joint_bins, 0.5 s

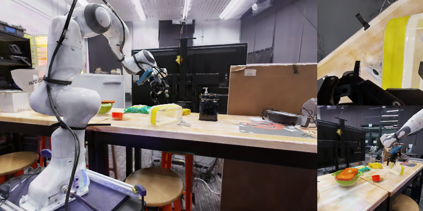R joints 18 2 -23 -113 -32 97 28, 477 -173 134, -32 -50 -81, 30 75 -59, 88. Camera -391 -571 232, 89 44 -13, 44 -90 1

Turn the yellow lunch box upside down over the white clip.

114 116 110 125 185 145 79 254
